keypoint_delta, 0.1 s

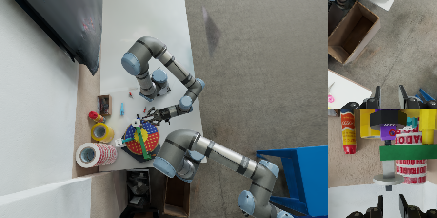R -127 1134 237, -96 0 -29, 29 -1 -96, 26. L 445 1039 -232, -1 100 1, 83 0 56, 29. Camera 1429, 0 96 26, 100 0 0

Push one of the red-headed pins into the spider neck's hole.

R481449512500516498505522491 L500500500500500500500500500
